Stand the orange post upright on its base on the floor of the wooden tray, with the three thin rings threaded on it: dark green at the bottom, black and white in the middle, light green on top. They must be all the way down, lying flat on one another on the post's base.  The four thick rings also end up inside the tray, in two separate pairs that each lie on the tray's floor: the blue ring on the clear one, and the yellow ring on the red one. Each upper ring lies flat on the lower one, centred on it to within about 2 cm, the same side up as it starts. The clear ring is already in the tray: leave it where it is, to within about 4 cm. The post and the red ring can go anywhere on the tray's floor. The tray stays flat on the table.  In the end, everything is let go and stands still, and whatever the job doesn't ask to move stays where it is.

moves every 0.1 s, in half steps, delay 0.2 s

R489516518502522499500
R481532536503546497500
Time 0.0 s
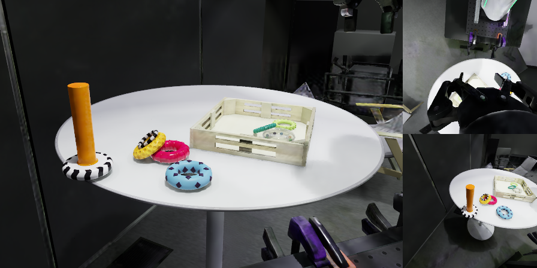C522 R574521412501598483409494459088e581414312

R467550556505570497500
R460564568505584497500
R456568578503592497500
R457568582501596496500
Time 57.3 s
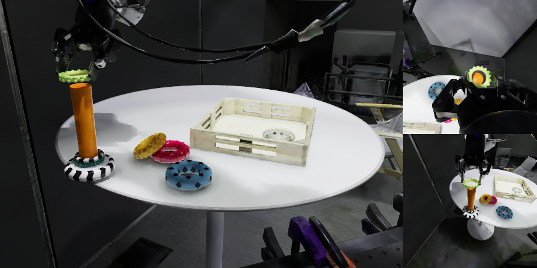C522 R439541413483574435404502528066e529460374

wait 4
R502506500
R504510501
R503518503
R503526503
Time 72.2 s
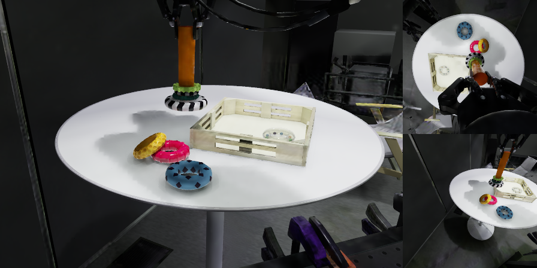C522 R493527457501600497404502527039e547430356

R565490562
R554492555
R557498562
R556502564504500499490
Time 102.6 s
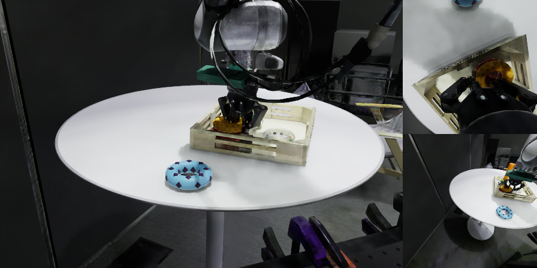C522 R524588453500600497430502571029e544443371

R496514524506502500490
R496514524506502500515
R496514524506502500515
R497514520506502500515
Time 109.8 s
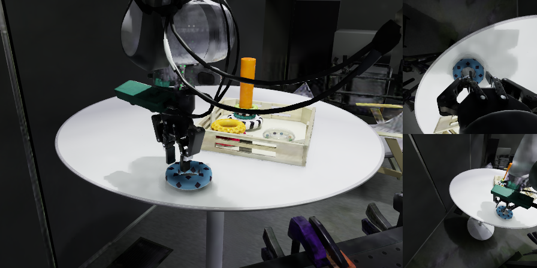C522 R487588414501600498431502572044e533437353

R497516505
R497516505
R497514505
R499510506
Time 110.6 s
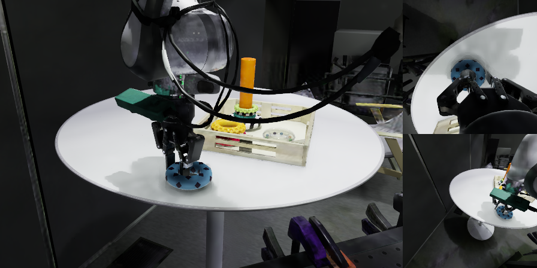C522 R487592414501600498431502572044e531439354

hold
hold
hold
hold
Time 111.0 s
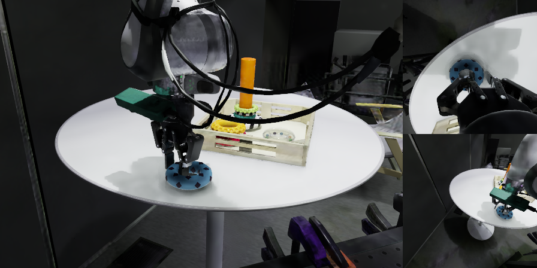C522 R486592415500600500431500572044e531439355

hold
hold
R502500499500500500460
R502498499500500500460
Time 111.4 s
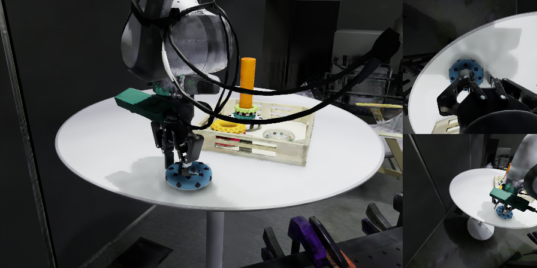C522 R486592415500600500431500572043e531439355

R502498499500500500460
R502498499500500500468
R503500497500500500472
R503500497500500500472
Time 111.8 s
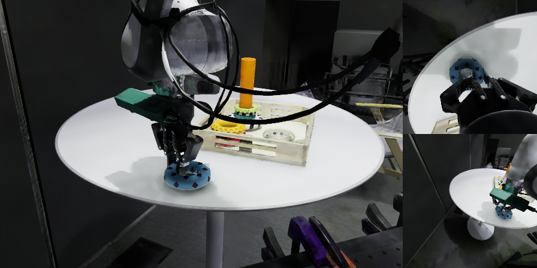C522 R486592415500600500431500572028e531439355

R503500497500500500472
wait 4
R502486499
R504472499
R512458503500494498490
R518444509500490498490
R552422530501468496490
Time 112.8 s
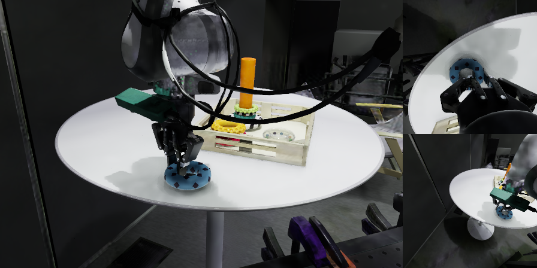C522 R486591415500600500430500572028e532438354

R585406546502450492490
R617394567502434490490
R635390577502424490490
R643406588500420492490
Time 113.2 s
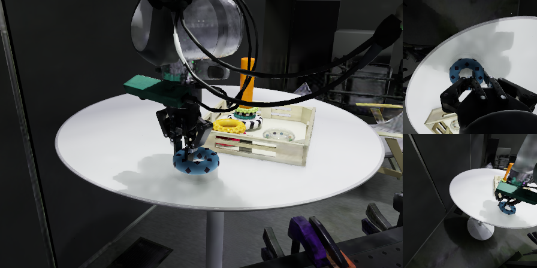C522 R497580423500600503415499552028e540432353

R643426594500418494490
R639454603497418495490
R634478608495418497490
R622494613495422497490
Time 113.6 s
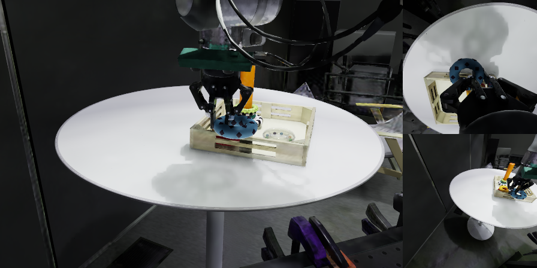C522 R516571436501600504402500520028e550428355

R612502621492424498490
R589514613492434498490
R573522605492444498490
R542534579494460499490
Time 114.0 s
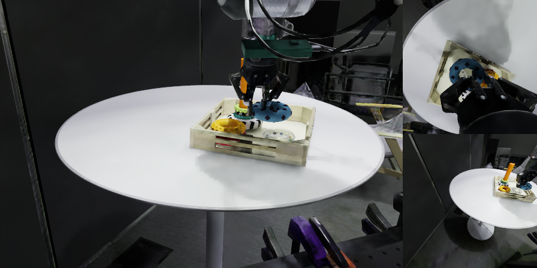C522 R536570450500600503402501481028e557430361

R521542557494474499490
R501532535494484499490
R492520525496492499490
R490506522
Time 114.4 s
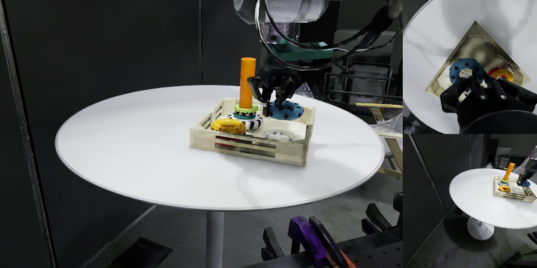C522 R543575458500600501406501465028e560434368

R491498520
R495496519
R496496517
R499498514
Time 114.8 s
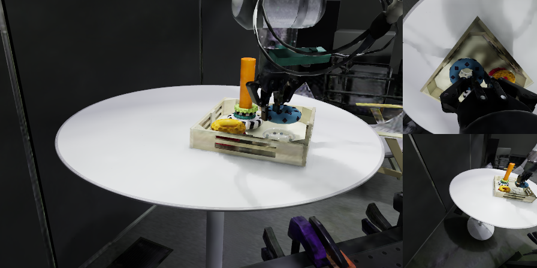C522 R542576459500600501407500464028e559436370

R499500510
R500502506
hold
hold
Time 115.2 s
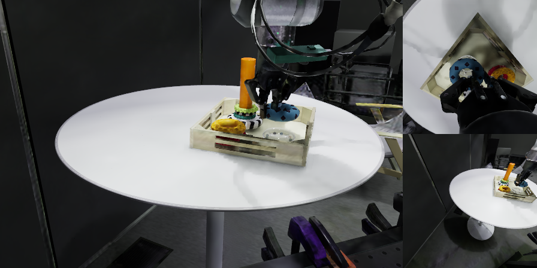C522 R542576461500600500407500464028e559436371

hold
hold
R501498496
R501498496
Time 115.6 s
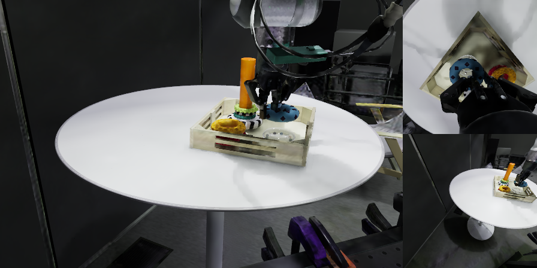C522 R542576461500600500407500464028e559437371

hold
R501498496
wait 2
R503510495
R504522491
R505530489
R504530491
R503530497
R500528500
R500526502
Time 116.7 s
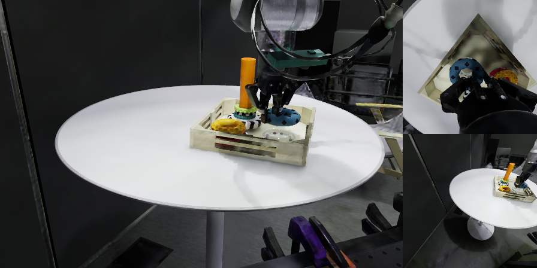C522 R543579459501600498407500464028e559438372

R500526502
R499526504
R499522504
R499518506
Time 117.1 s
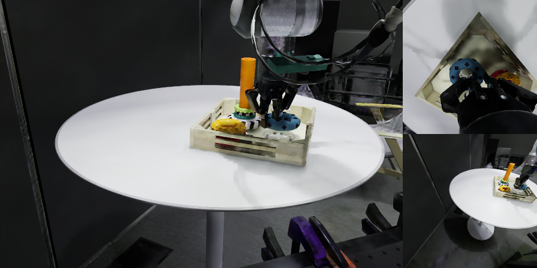C522 R543582459501600498407500464028e559439373

R499512506
R499508506
R499506506
R499506506503500503518
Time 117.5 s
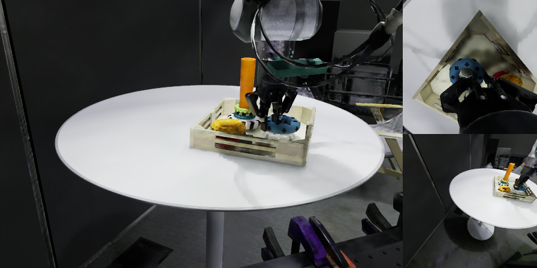C522 R543583459501600498407500464028e558440374

R499506504503500503518
R501506502501500502518
R500504500500500500512
hold
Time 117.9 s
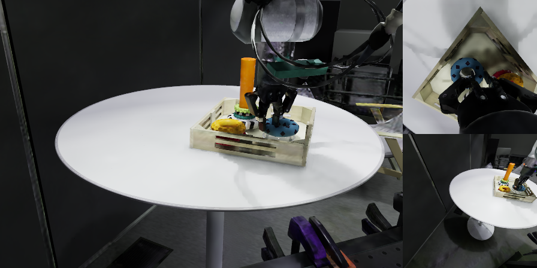C522 R543584460500600500407500464044e559440374

hold
hold
hold
hold
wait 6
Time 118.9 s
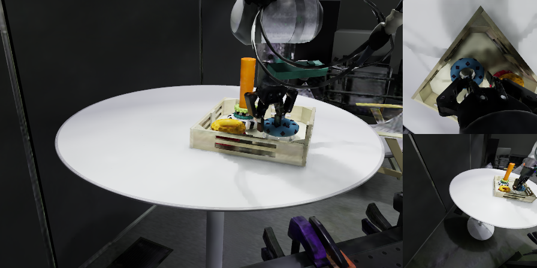C522 R542584459500600500407500464046e559440374

hold
R504500501
R504500501
R504500501
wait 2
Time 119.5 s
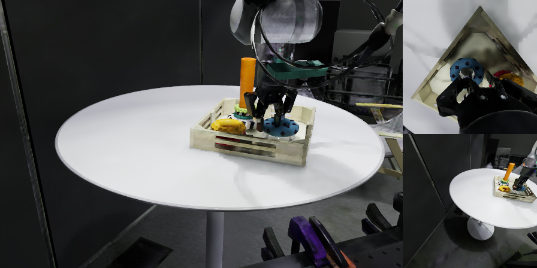C522 R542584459500600500407500464046e558440374

R500488500
R500476500
R500464500
R500454498
R501436496
R501424494
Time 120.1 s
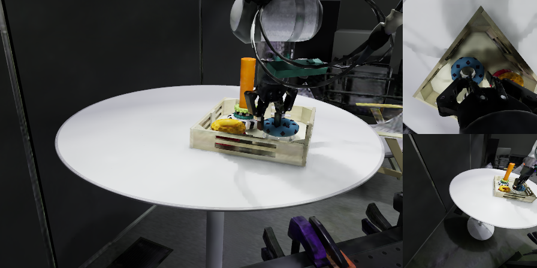C522 R542581460501600500407500464046e559439373

R502394492
R502368490
R503390488
R505424489
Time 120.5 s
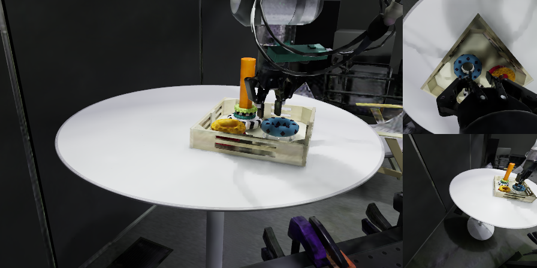C522 R542568461500600500407500464046e560434368

R507464487
R510492486
R512502486
R512502486
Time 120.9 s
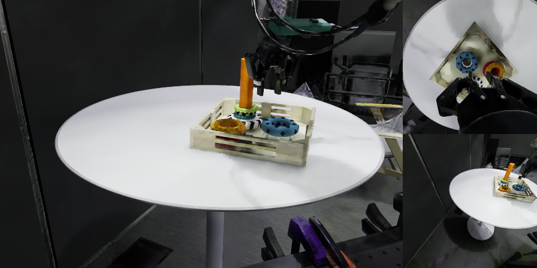C522 R541561461499600500407499464046e561430364

R511498490
R508496494
R503494497
R500492498
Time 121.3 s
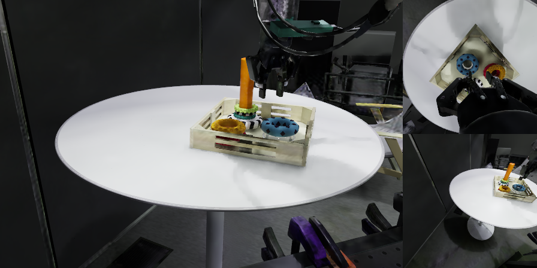C522 R542562460500600499407500463046e561430364

R500494500
R498496500
hold
hold
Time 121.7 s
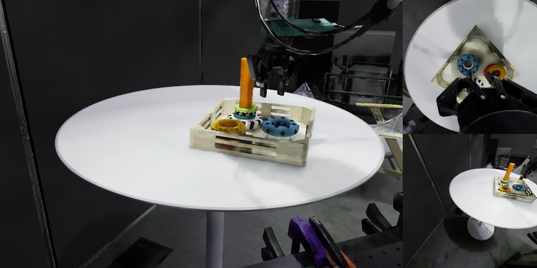C522 R543561459501600500407501464046e562430363

hold
hold
hold
hold
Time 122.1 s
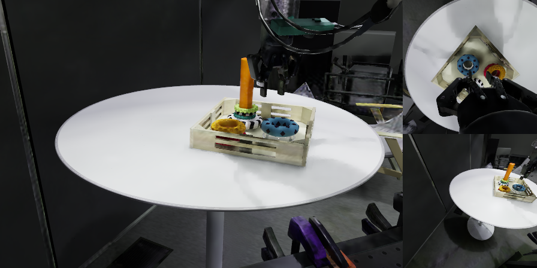C522 R543561459501600500407500464046e562430363

hold
hold
hold
hold
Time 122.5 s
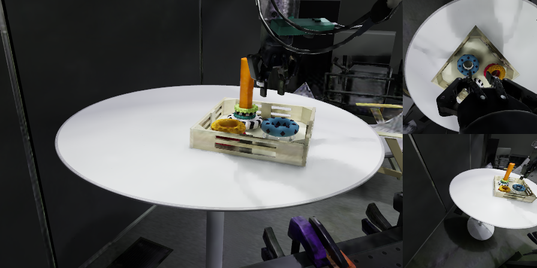C522 R543561459501600500407500464046e562430363

hold
hold
hold
hold
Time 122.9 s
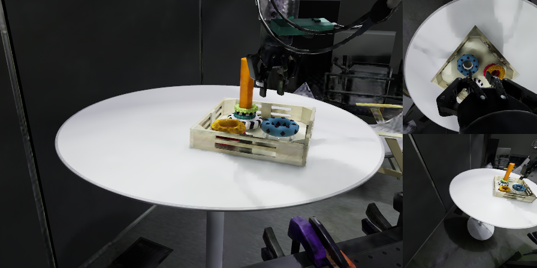C522 R542561459501600500407500463046e562430363

done
